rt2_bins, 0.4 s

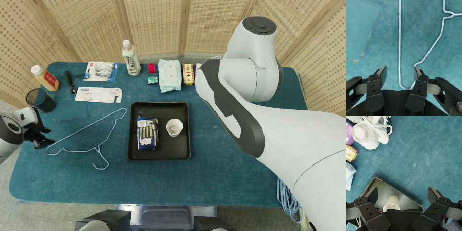R 538 -199 263, -1 0 -100, -77 -64 0, 85. L 384 494 100, 8 -12 -99, -82 -58 0, 47. Camera 217 -39 882, 35 1 -94, 6 -100 1

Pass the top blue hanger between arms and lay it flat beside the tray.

0 128 128 128 128 128 128 0 123 121 164 130 129 128 1
